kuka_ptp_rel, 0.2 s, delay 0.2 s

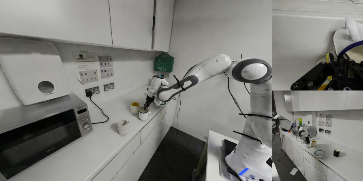R joints 1 17 7 -112 -5 148 7, 684 93 89, 32 3 -95, -8 100 0, 10. Camera 300 699 551, 60 -72 -36, -77 -64 0

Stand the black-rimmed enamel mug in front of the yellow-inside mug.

PTP_REL {A1 0.03, A2 0.11, A3 -0.03, A4 -0.03, A5 -0.02, A6 0.14, A7 0.02}
GRIP(0.2)
